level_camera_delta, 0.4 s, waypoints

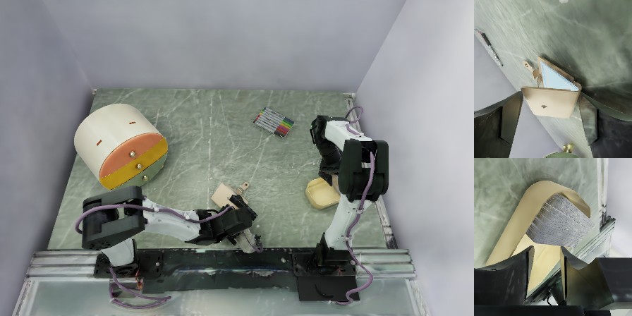R 388 895 454, 52 83 -18, 75 -55 -36, 36. L 25 910 357, 44 71 54, -49 70 -52, 78. Camera 948, 3 85 52, 100 -4 0

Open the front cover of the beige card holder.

R500499502501500500501 L494495494532499471495
